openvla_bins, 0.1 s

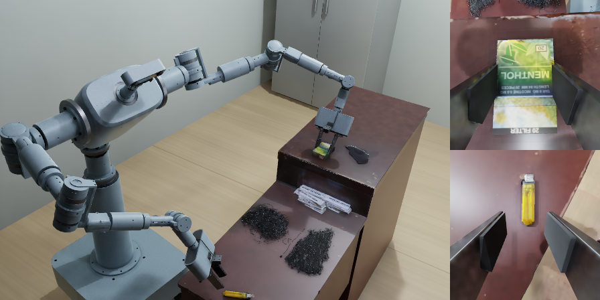R -17 448 1651, 50 75 43, -14 56 -82, 45. L 432 -3 2102, -31 94 15, -79 -34 50, 55. Base. Camera 1374, 0 -83 -56

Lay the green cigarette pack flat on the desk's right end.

128 128 128 128 128 128 130 127 125 125 128 128 128 155 128 128 128
